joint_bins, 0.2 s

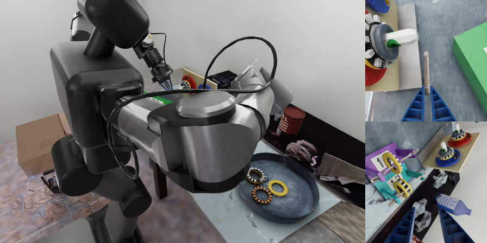R joints -92 -110 82 -119 40 -42 -50, 388 -196 233, 37 65 -66, 28 60 75, 33. L joints -74 94 -88 -101 -34 -43 8, 380 244 70, 20 -63 -76, -98 -7 -20, 7. Camera -111 -650 659, 42 67 -62, 84 -54 0

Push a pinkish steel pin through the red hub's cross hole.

133 117 130 104 159 152 199 87 147 161 136 92 156 180 183 0
